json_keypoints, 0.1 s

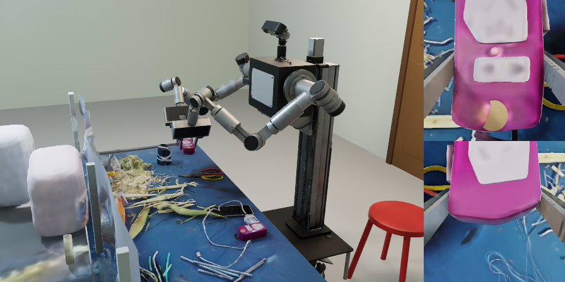R 429 -103 163, 5 57 -82, 100 -9 0, 61. L 436 -37 165, -5 -56 -83, -100 8 0, 57. Camera 945 1678 845, -32 -88 -34, -94 34 0
{"right": {"points": [423.4, -171.2, 261.6, 388.9, -99.7, 162.8, 470.1, -106.7, 163.0]}, "left": {"points": [441.7, 30.3, 264.4, 397.1, -33.8, 165.4, 474.2, -40.1, 165.0]}}

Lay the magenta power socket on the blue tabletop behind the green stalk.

{"right": {"points": [423.4, -171.2, 261.6, 380.3, -99.0, 162.8, 478.7, -107.5, 163.0]}, "left": {"points": [441.7, 30.3, 264.5, 417.4, -35.5, 165.3, 453.9, -38.4, 165.1]}}
